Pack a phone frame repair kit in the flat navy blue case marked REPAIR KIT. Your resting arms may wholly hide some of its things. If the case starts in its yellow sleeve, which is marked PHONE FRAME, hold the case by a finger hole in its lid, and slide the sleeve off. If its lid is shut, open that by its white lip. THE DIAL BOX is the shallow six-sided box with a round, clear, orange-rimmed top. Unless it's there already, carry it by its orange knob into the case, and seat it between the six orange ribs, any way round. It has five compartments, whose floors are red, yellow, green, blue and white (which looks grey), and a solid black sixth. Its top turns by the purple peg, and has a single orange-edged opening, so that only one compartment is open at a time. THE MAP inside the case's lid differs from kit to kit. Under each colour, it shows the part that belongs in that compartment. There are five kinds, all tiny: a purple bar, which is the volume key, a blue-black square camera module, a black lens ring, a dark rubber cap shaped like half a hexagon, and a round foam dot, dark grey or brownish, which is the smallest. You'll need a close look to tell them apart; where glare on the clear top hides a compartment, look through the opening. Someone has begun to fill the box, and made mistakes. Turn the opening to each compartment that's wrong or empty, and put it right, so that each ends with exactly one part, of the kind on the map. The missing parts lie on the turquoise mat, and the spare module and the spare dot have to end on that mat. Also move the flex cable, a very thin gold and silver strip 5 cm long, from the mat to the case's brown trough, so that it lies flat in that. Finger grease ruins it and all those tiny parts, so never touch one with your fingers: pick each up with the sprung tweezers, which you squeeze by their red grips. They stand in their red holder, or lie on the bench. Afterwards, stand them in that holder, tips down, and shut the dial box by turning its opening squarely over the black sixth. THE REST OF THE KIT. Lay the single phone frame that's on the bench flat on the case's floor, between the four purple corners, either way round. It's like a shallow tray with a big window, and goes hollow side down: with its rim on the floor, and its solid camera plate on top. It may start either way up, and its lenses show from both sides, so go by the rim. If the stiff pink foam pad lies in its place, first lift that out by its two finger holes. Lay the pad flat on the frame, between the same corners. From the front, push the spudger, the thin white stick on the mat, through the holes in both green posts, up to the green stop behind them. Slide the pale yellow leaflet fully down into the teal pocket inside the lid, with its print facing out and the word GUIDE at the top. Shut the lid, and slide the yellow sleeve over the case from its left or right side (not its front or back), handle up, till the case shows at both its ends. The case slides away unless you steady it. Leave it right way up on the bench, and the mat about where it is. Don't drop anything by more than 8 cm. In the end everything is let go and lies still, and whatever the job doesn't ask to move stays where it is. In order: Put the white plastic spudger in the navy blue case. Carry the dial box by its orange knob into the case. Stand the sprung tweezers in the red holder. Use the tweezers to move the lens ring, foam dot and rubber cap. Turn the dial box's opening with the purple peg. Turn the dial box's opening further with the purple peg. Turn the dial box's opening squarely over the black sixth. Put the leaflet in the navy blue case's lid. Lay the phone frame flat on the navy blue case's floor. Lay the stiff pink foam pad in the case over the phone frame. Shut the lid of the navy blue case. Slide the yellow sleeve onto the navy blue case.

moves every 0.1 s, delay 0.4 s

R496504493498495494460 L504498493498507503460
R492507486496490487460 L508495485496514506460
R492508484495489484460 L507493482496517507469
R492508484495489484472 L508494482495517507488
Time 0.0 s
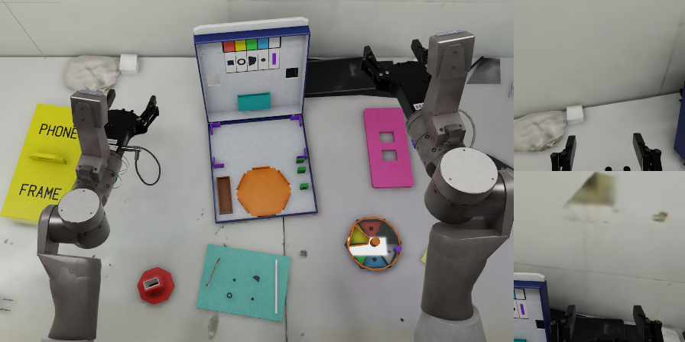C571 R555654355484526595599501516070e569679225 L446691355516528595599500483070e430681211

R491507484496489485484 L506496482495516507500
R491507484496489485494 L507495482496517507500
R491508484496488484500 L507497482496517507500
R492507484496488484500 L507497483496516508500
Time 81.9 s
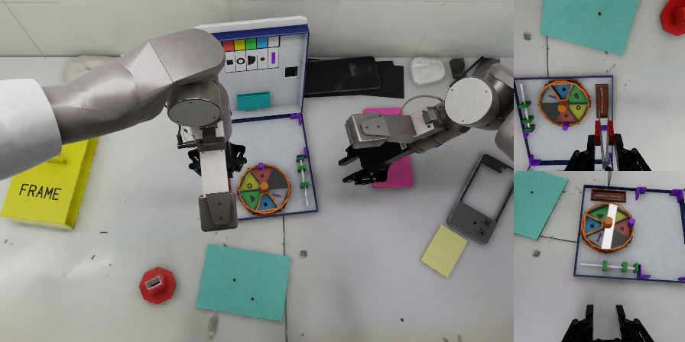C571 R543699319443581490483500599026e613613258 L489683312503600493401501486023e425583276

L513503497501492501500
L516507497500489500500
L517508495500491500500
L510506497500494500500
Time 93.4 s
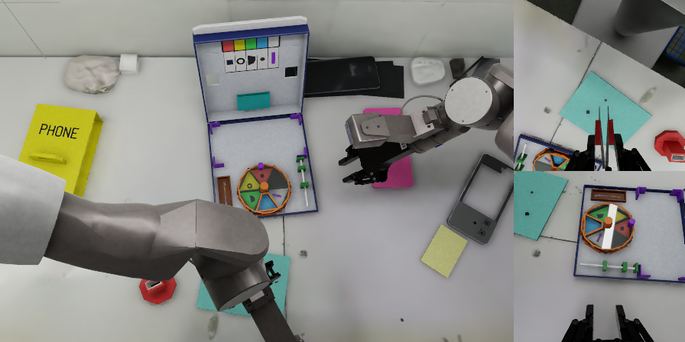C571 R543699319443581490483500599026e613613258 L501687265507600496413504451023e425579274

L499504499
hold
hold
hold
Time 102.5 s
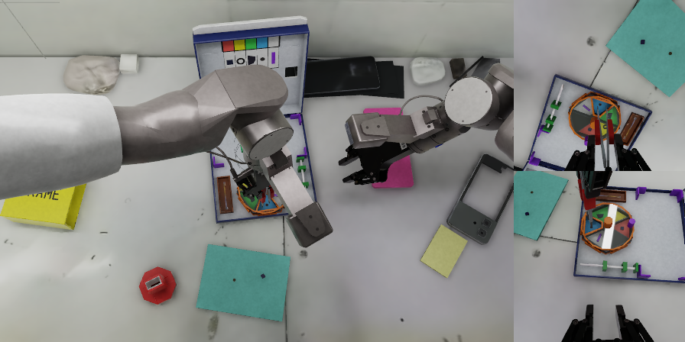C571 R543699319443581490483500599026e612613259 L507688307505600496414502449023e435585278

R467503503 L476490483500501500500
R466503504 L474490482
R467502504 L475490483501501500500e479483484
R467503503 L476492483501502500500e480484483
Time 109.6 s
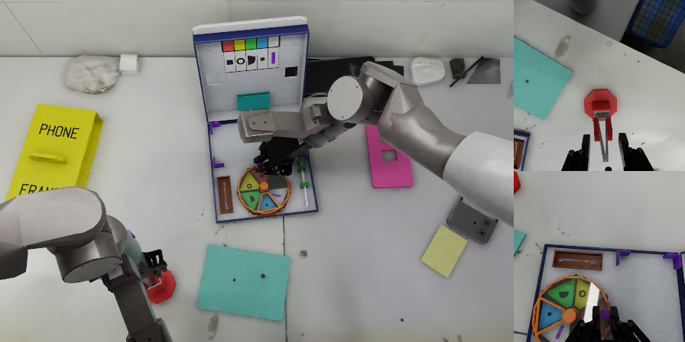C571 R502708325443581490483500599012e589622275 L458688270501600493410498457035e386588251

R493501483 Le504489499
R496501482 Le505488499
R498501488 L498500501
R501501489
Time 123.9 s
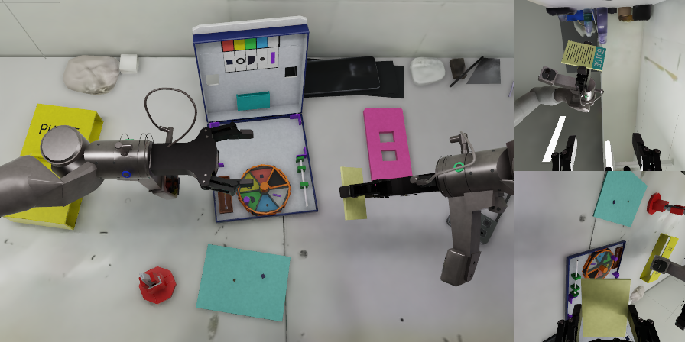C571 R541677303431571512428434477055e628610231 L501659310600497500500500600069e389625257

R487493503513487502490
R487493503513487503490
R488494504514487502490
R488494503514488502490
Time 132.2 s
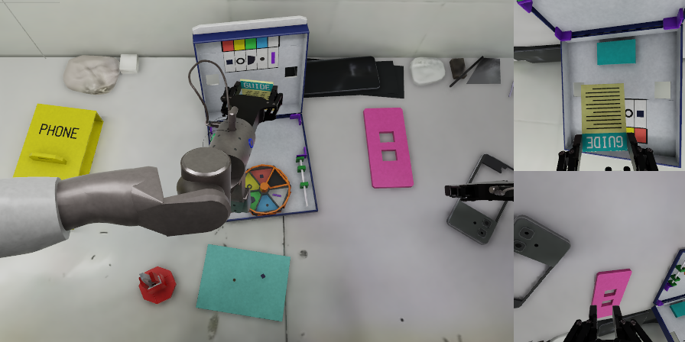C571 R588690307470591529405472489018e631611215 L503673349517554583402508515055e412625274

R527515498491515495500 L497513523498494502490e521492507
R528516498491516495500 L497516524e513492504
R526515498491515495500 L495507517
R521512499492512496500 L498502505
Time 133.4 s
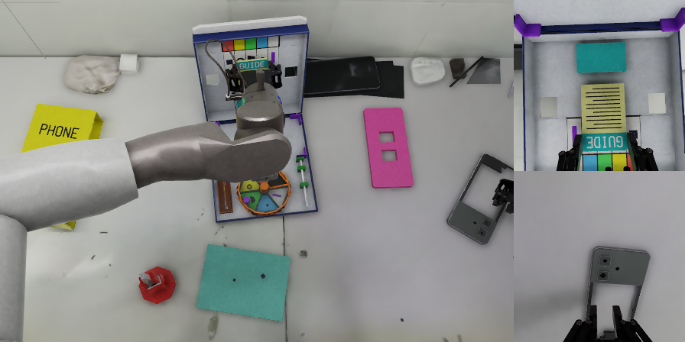C571 R616704304497600506412494547018e629613226 L501680363493561579401501490055e431621281

R507504500498504499500 L500497502
R505504499498502499500
R502503500
hold
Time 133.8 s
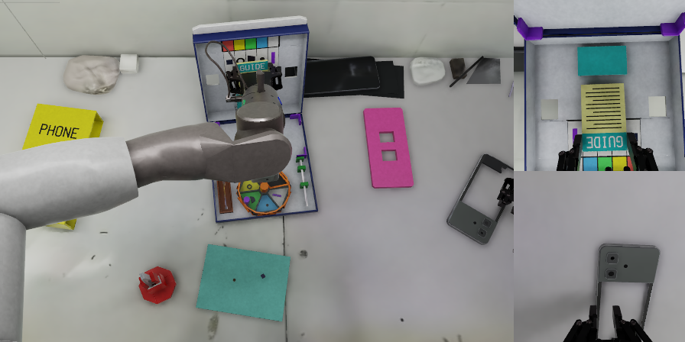C571 R619705304499600502415498553018e628613229 L501680363493562578401501490055e431620281

hold
hold
hold
hold
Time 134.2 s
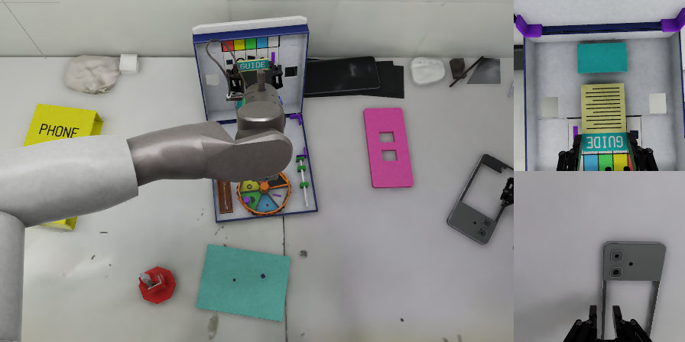C571 R620706304500600501417500555018e628613230 L501680363493561579400501490055e432619282

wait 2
R500514500 L499505502
R500526501 L499509504
R500521498498500500500 L499509502
R500513498 L500511499
R499510500 L500514498501500501490e506499501
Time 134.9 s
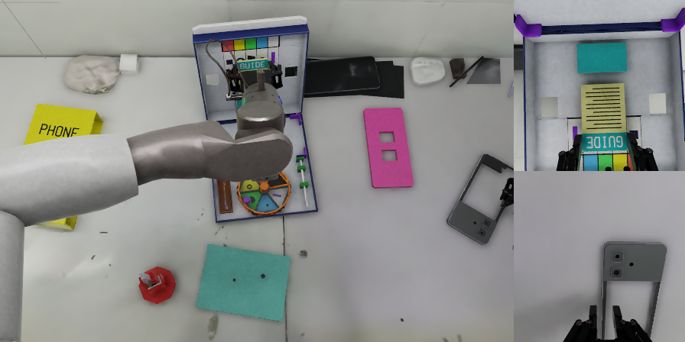C571 R620707304500600501417500555018e628613230 L501680363493561579401501490055e432618282

R500508499 L500517497e506499501
R500504499 L500514498499500501490
R500503499 L499512498
R500503499 L499508498
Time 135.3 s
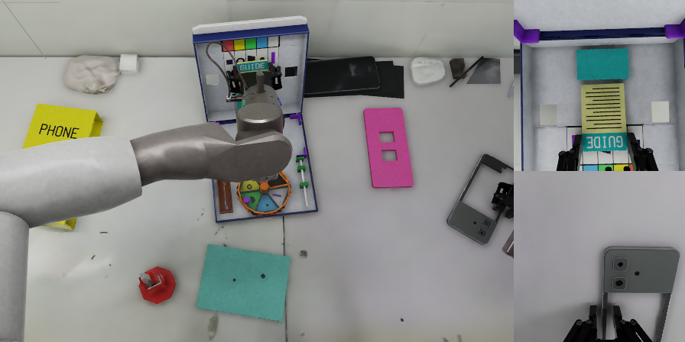C571 R620715304500600500417500555018e627615233 L501684364493561579401501490055e433619282

R500503499500500500483 L500507498
R499504498499500500483 L500506499
R499503498499500500493 L500508498499500500490e503497501
R499503498500500500495 L500509498e503496501
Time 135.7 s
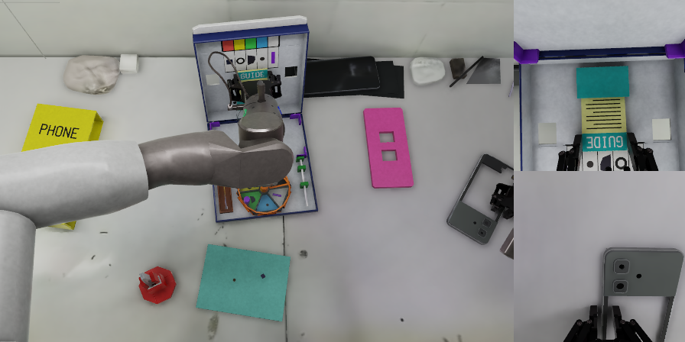C571 R620716304500600500417500555018e627615234 L501689363492562578401500490055e434620282

R499503498500500500495 L500507499499500500490
R499503497499500500495 L500505499
R499503497 L500503500499500500514
R499503497 L500502500500500500514
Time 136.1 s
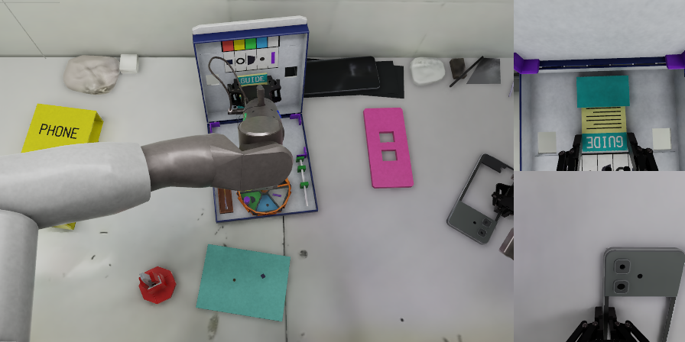C571 R620716305500600500417500555006e627616234 L501691362492562578401501489055e435620282

R499503497 L499501499500500501511
R499503497
R499503497
R499503497
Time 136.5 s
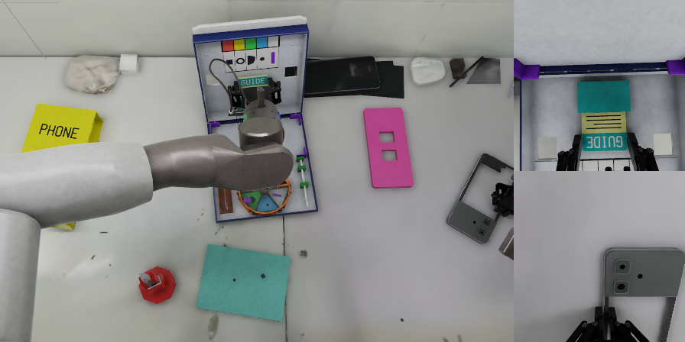C571 R620716305500600501417500555006e627616234 L501693362492563577401501489061e436620282

R499503497
R499503497
R499503497
R499503497
R499503497
R499503497
R499503497
R499503497
R499503497
R499503497
R499503497
R499503497
R499503497
R499503497
R499499497 L500490489
R499496497 L500481477
R499493497 L501475473
R500494499 L501483484
R500484501 L488490490496495495500e488482499
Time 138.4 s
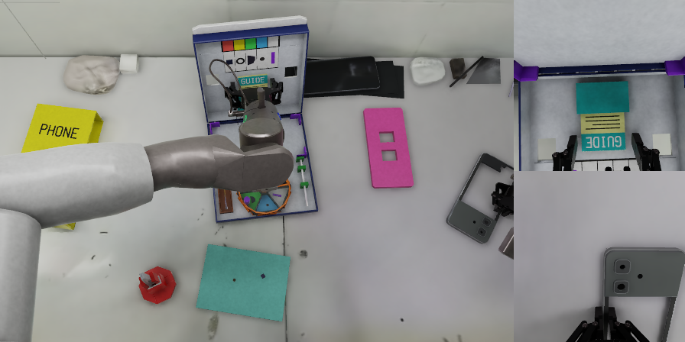C571 R620716305500600500417500555006e627616234 L501693361491563577401500489067e435620282

R500473501 L472491489492489491500e479479497
R500480504 L479489497497493494500
R486488506502503500495 L483492499498494496500
R471491507501506500495 L481496495495493495500e487486496
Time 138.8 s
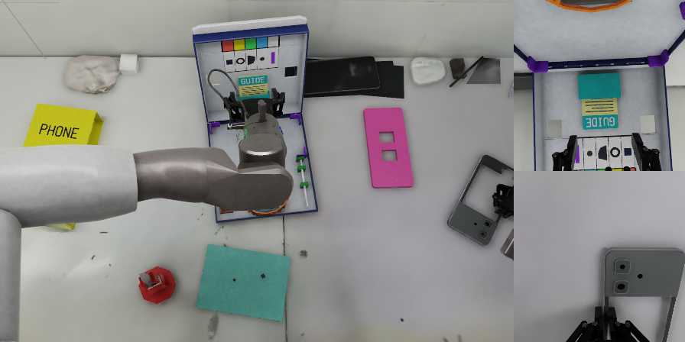C571 R620715304501600499417501555006e627615233 L501687353492563577401499490067e432616282

R463489509501506501495 L476494496495491493500e484482495
R474492507500504501495 L482492500498494496500
R475492507500504500495 L482494499497494496460
R469491508501506500495 L479496495495492494460
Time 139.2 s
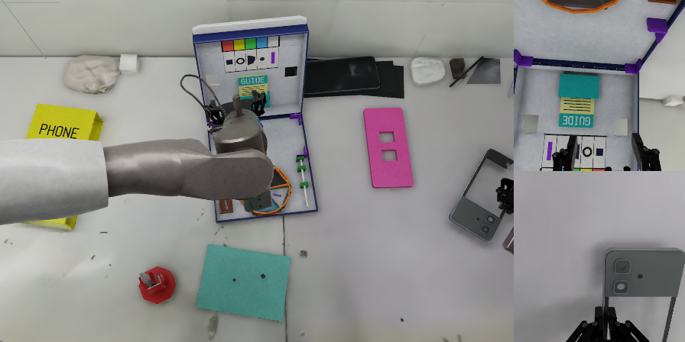C571 R617708304501600499419501559006e627614232 L492685349489572569403507477067e424610281

R461490510501505501495 L475494496495491494474e483483492
R474492507500503500495 L483495498497494496493e491480494
R474493507501504500495 L480493500498495497500
R469493508501506500495 L476496495495493495500
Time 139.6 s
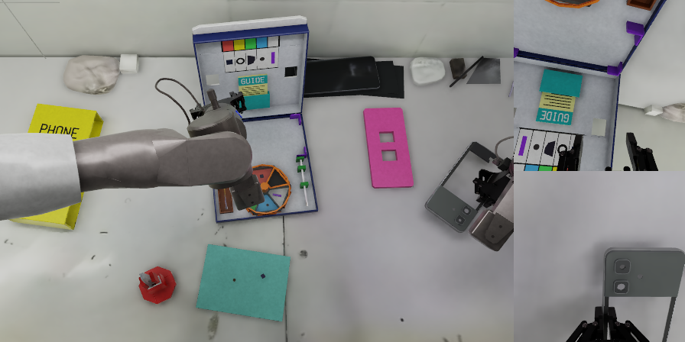C571 R608706306501600499424502565006e627614235 L485684347488576564406511468054e419606279

R462492509500505501495e490491520 L473495495495491493500
R473494507500504501495e492489516 L482495498497494495500e489487492
R476494507501504500495 L480497497497494496500e489485491
R469494508501506500495 L473497496496492496500
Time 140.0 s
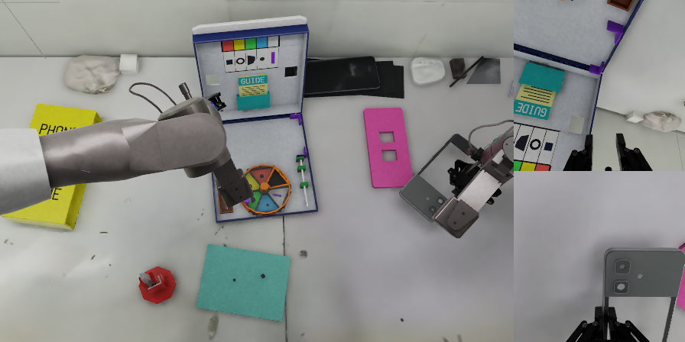C571 R594703310501600500431501572006e624613240 L475683345487582556411515457028e413601276

R462494508500506500495 L469498495495491494500
R473495506500503500495 L479498497497494495500
R473497505500503500495e487490517 L478499496497494495500
R468498506500506500495e484488521 L473501493495493494500e483493485
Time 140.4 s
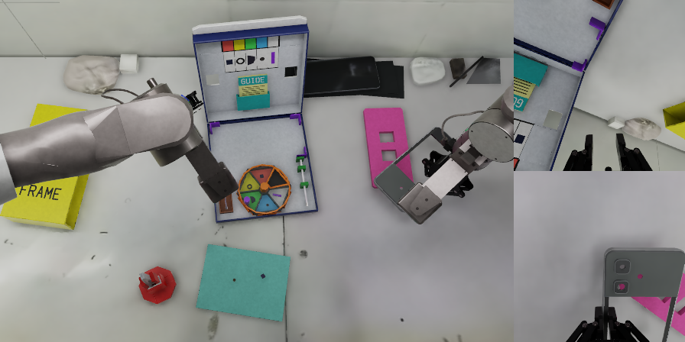C571 R582702313500600500437500578006e621611247 L466682342488587548417518447028e406598272

R465495510501506500495 L466501493495491494500e482492483
R476496507501504500495 L474499497497494497500
R474498506500504500495 L481500498497494496500
R468500507500507500495e478492520 L483501497495492495500
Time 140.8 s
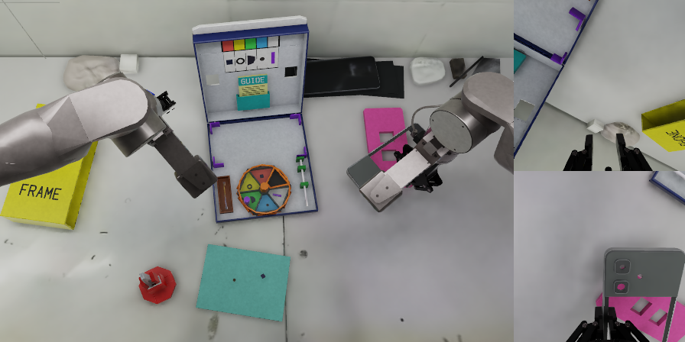C571 R569701315500600499444501583006e616610254 L456683339490591541424520438028e399598267

R462500507500506501495e474490523 L480501497495491494500
R476498507500503500495 L486500499497494496500
R476499507500504500495 L485501498496493496500e495495494
R470501508500507500495 L483502496495492494500e494495492
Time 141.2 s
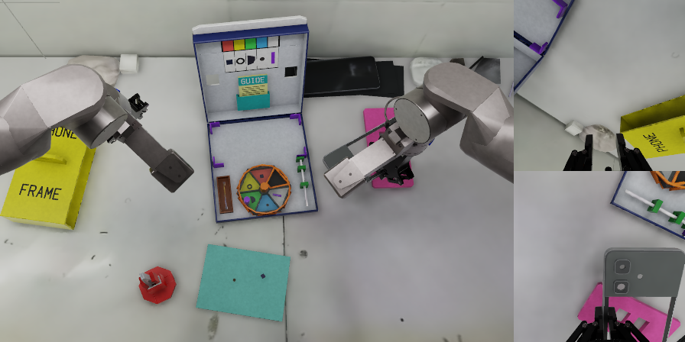C571 R560700318501600500450500587006e610608261 L448684337492593535430520431028e394597262

R462502507500507500495 L476501499496491494500
R473501505500504500495e478494513 L483500499497494496500
R473502505500504500495e477494512 L484501498496494496500
R471502509501506499495 L482503496495492495500
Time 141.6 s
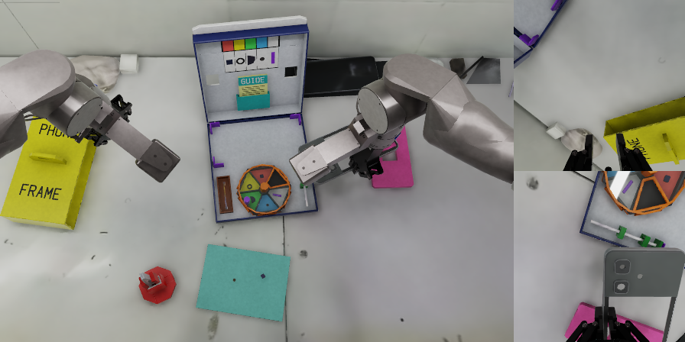C571 R546700322501600500459500591006e601606269 L441685335496597526440518422028e390597259

R463503508501506501495 L477504497495490494500
R473503504500504501495 L484502498496494496500
R474504504500505500495 L483502498496494496500e498496496
R469505506500507500495e469503510 L481503496495492494500e497496495
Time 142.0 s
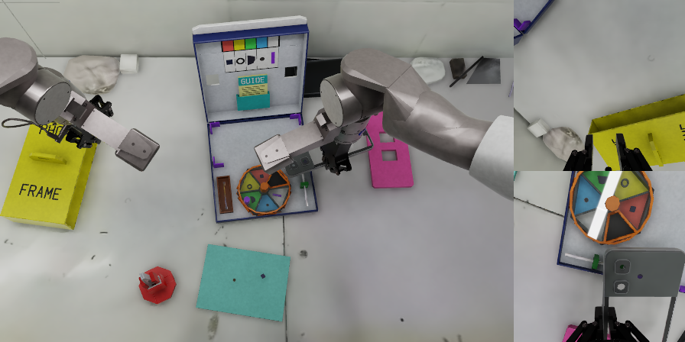C571 R534701324501600500467500595006e591606275 L434686334500598519449517415028e388597256

R462506506499506501495e464504509 L474503497495491495500
R475504506500504500495 L482502498497493497500
R475505505500505500495 L483504497497493496500
R470506506500506500495 L480505495495492495500
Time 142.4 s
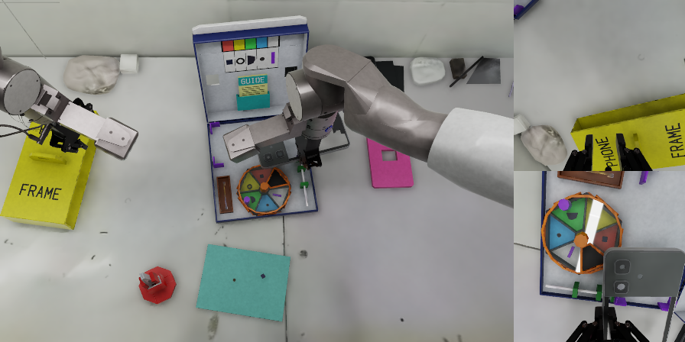C571 R522703327501600501476500597006e581609279 L427688332506599512459513410028e386598254

R467507505500505501495 L477504496495492495500
R473506504500505501495 L482503498496494496500
R485503502 L489502500498496498500e501494500
R494500500 L490502499498496498500e501494500
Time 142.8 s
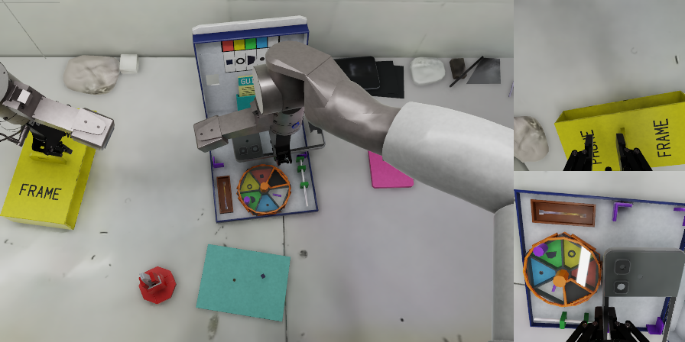C571 R511705330501600501484500599006e569611282 L420689330512599506469509405028e384599252

L487501498498496498500
L486502499498495497500
L488503498498496497500
L490502498498496498500
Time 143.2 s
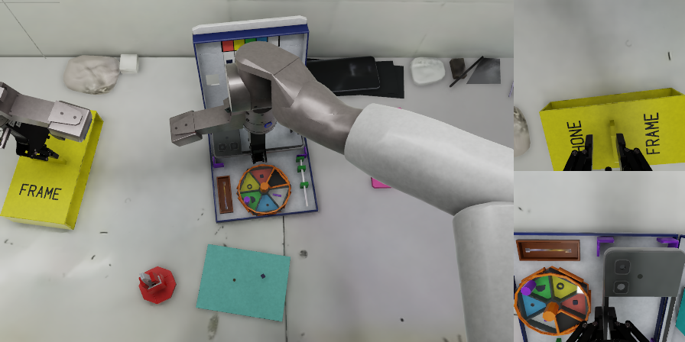C571 R503707332501600501489499599006e560614283 L414691329516599501476505403028e384599252

L492501499498497498500
L492501499499497498500
L492501500499497499500
Re497495500 L493501500499497499500e501497501
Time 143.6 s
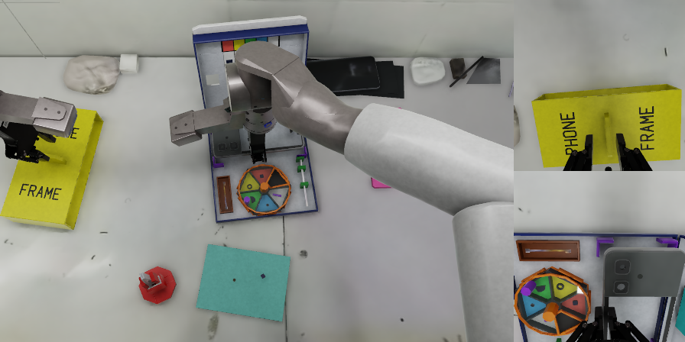C571 R503707332501600501489499599006e560614283 L410692328520598499482503402028e383600251

Re497495500 L497500501
R501499502 L498499501
L500499502
hold
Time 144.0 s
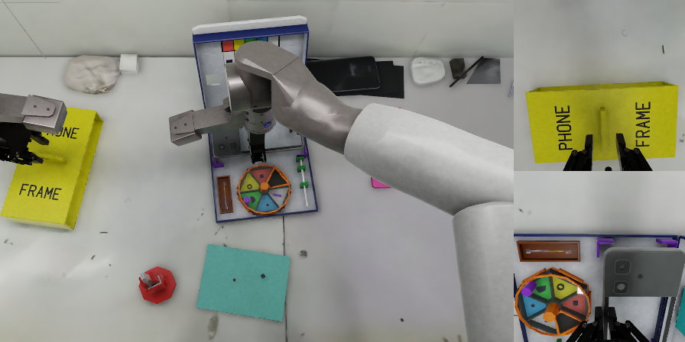C571 R502707331500600500489500599006e560614283 L407692327522597497485501401028e383600251

hold
hold
hold
hold
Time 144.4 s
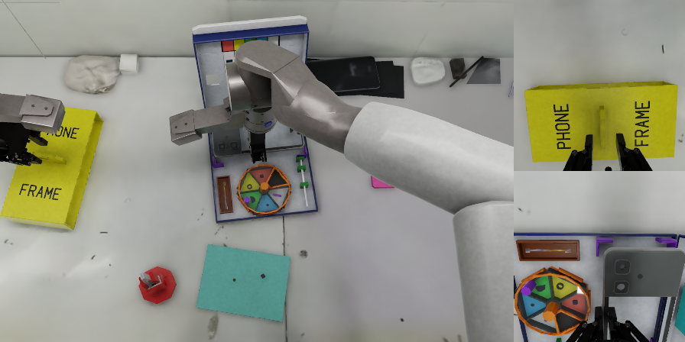C571 R503707332501600501489499599006e560613283 L406693327522597497486500401028e383600251

R501506499
R502510499
R502511497
R502509498
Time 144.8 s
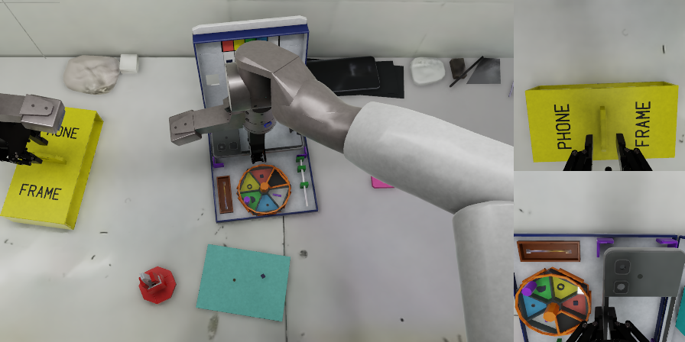C571 R502707331501600501489500599006e560613283 L406693327522597497486501401028e383600251

R501509499
R501509500
R501509499
R501508499
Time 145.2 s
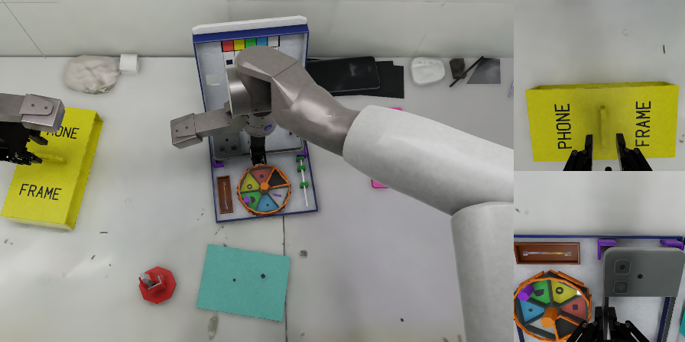C571 R503710331500600501489499599006e560614283 L406693327522597498486501401028e383600251

R501508499
R500505499500499500514
R500503499500499500508
hold
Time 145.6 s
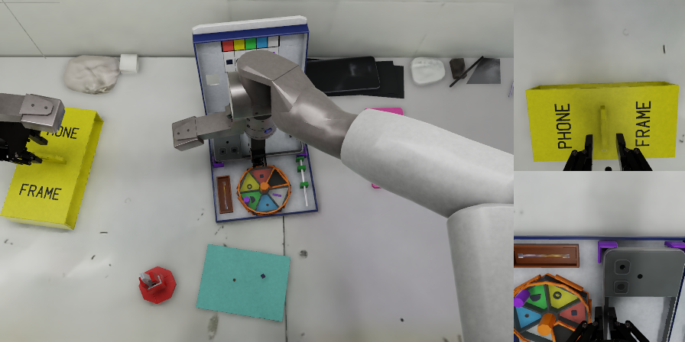C571 R503713331500600501489499599006e559616282 L406693327522597498486501401028e383600251

R501502499
R501502499
hold
hold
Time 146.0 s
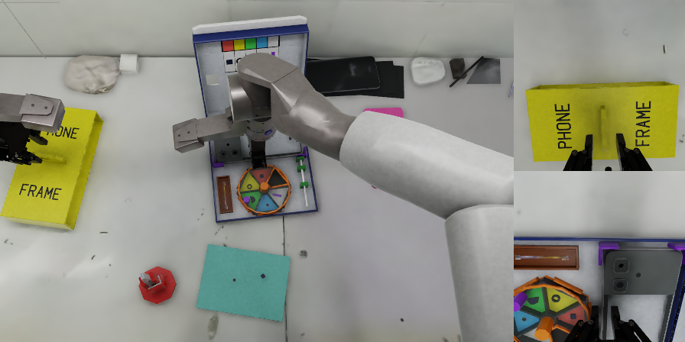C571 R503714331500600501489499599014e559617282 L406693327522597498486501401028e383600251

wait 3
R500498500
R500495500
R500490500
R500486500
R500477501
R499469502
R514476506501501500516
R529487507501502499516
